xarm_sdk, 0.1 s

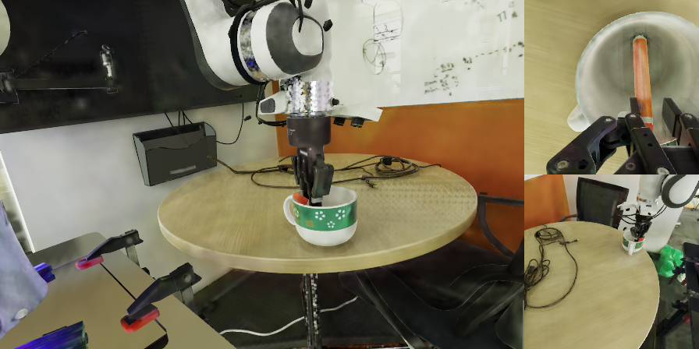R 455 -151 76, -2 1 -100, -54 -84 1, 29. Camera 49 -448 275, 67 70 -25, 70 -71 -11
arm.set_servo_cartesian([454.9, -151.3, 75.6, 179.6, 1.2, -32.8])
arm.set_gripper_position(284)

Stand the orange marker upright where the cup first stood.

arm.set_servo_cartesian([462.7, -150.8, 65.5, 179.9, 0.2, -32.9])
arm.set_gripper_position(263)
